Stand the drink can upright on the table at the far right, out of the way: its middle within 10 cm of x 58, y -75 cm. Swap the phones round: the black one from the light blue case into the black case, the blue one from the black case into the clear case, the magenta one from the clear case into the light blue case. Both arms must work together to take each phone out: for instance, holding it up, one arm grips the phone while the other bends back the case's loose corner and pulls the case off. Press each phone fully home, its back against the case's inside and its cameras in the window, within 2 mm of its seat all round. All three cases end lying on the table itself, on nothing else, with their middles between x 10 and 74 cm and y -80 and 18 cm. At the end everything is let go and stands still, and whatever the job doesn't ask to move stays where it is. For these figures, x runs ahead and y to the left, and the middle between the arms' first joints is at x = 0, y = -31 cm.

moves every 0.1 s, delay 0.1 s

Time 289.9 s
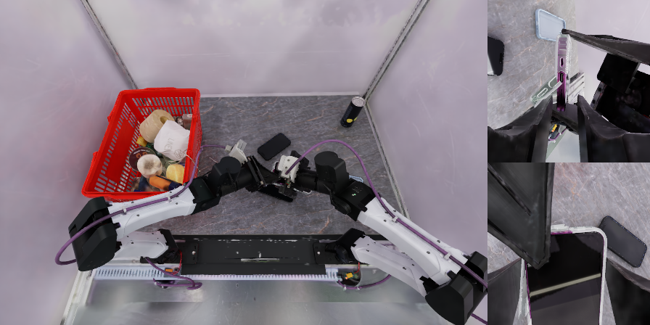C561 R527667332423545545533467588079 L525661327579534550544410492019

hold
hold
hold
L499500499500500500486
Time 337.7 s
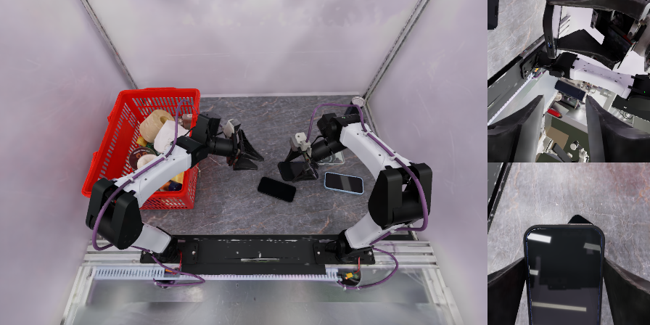C561 R536673337416550478476503597075 L512656337591541505540410515039

R483471486501498509490 L508498501
R483470489501499509490 L507497503501502500500
R484469491502501509490 L507498504
R484468493502501509490 L508498504
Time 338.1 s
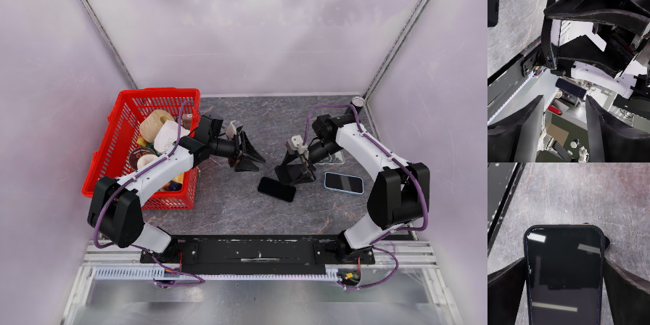C561 R533672334417549473471505596075 L513657336591542503541410515039

R484467494503502509490 L507496503
R485467493503501510490 L507495503
R488469495503501510490 L506495504
R490470495503501510490 L506495505
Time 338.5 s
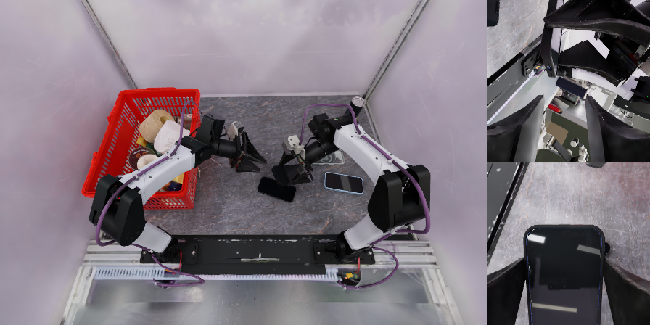C561 R531671333417549473471505596075 L514658336591542502541410515039

R492471495503501509490 L506494505
R492471495503501509490 L505494505
R492471495503501509490 L505494506
R492471495503501509490 L505494506
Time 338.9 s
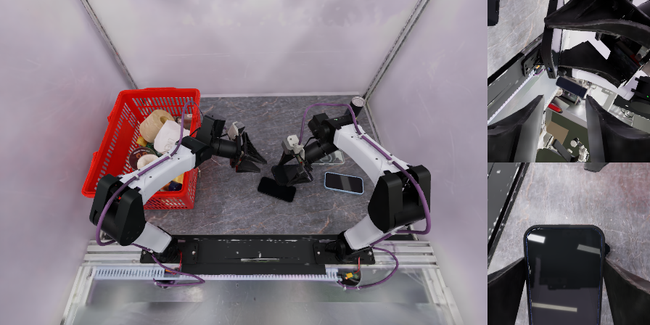C561 R531671333417549473471505596075 L514658336591542502541410515039

R493473496503501509490 L504495505
R494480497502500507490 L503497503
R496489499500500505490 L501498502
R498498500 L501499502
